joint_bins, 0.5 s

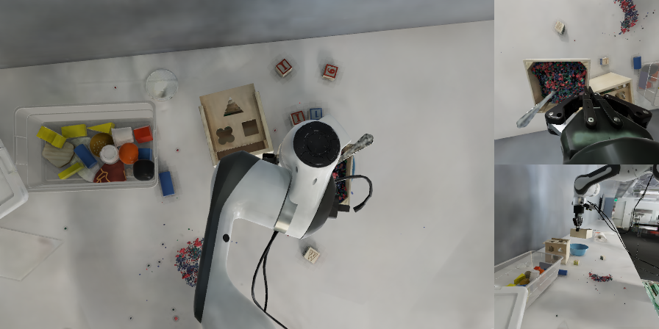R joints -9 13 -15 -97 4 108 -13, 573 -230 215, -3 3 -100, 18 98 2, 5. Camera 513 -136 1301, 7 0 -100, -9 -100 0

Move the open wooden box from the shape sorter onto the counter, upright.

115 121 118 119 127 130 105 0
